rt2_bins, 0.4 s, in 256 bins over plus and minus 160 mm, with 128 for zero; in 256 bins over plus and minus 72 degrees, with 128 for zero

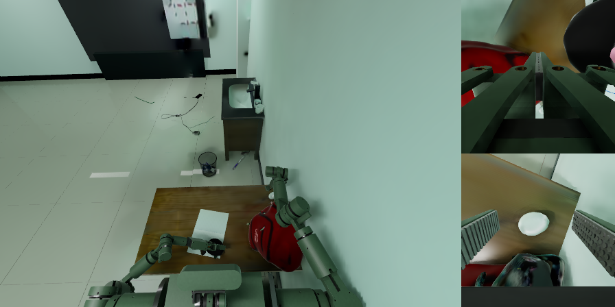R 687 -359 123, 34 -1 -94, 32 -94 13, 83. L 307 3 87, 3 -82 -57, 48 52 -71, 0. Camera -53 -62 1267, 69 0 -72, -2 -100 -2

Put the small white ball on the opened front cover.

0 128 128 128 128 128 128 0 139 190 156 140 156 155 209
